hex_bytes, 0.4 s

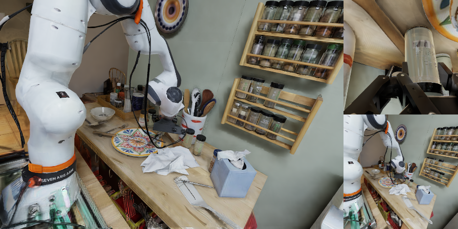R 24 432 881, -6 74 67, -100 -3 -6, 46. Camera 507, 7 38 92, 98 -18 0

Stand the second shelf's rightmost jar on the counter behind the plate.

7FA8027FB8037EC7F5EF2
